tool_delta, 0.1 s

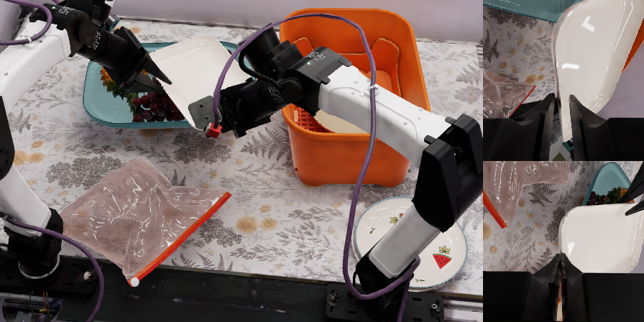R -31 898 897, -69 69 20, -40 -59 70, 2. L -147 910 1009, 57 74 37, 65 -68 36, 16. Camera 1145, 0 74 67, 100 0 0

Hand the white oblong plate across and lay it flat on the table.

R497501499499498500498 L492501499499495500501
